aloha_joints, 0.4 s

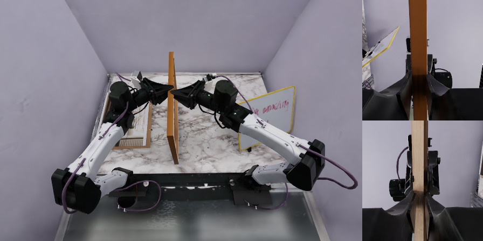R joints 44 80 67 10 -13 90, 283 60 376, 55 83 -4, -4 -2 -100, 14. L joints -16 67 53 16 37 -95, 309 84 372, 61 -79 2, 3 5 100, 20. Camera -112 42 853, 49 -1 -87, -1 -100 0
[-0.274, 1.169, 0.932, 0.273, 0.648, -1.652, 0.23, 0.760, 1.390, 1.169, 0.181, -0.234, 1.572, 0.17]

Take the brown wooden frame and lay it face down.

[-0.263, 1.165, 0.929, 0.271, 0.658, -1.653, 0.46, 0.761, 1.391, 1.170, 0.181, -0.232, 1.572, 0.00]
